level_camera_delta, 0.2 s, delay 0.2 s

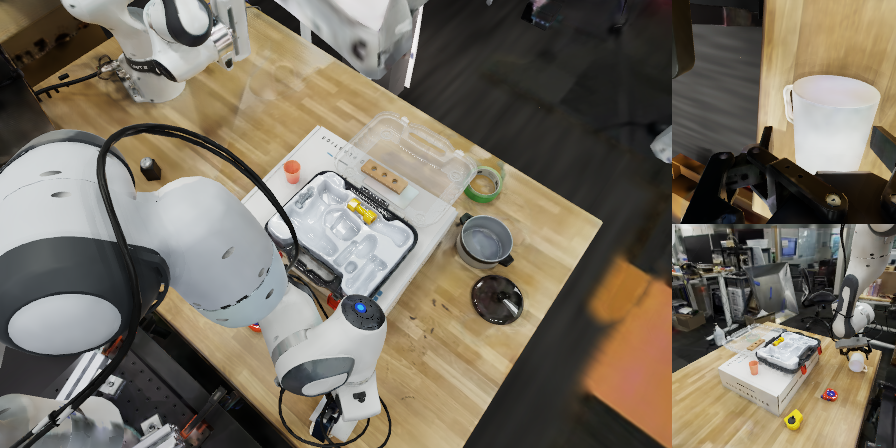R 3 951 48, -12 92 -37, 50 38 78, 89. Camera 1001, 1 89 45, 100 -1 0

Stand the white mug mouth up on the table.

R504508505522517533501
